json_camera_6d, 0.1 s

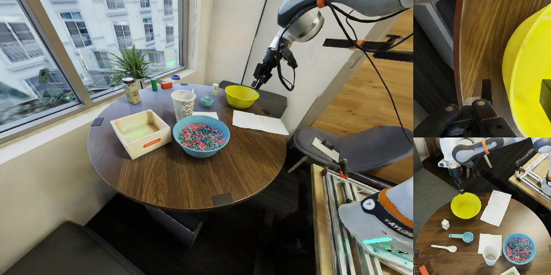R 263 -275 697, -43 81 39, -70 -3 -71, 44. Camera 324, 10 -74 -67
{"arm": {"position": [0.263, -0.275, 0.697], "rotation": [0.562, 0.584, -0.586, -0.705, -0.032, -0.709], "gripper": 0.044}}

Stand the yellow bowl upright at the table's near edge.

{"arm": {"position": [0.253, -0.261, 0.704], "rotation": [0.551, 0.603, -0.577, -0.708, -0.027, -0.705], "gripper": 0.043}}
